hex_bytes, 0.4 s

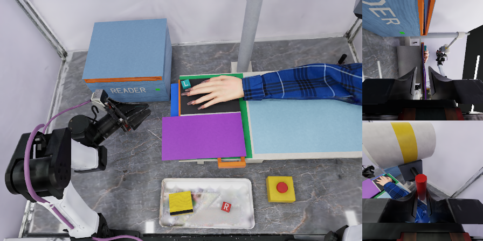R 432 463 458, -63 0 77, 77 1 63, 20. L -178 697 386, 74 0 67, 0 -100 -1, 31. Camera 835, -9 89 44, 100 10 0

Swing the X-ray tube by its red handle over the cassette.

7FD58A7287F67F180AC668008008008008008009B9
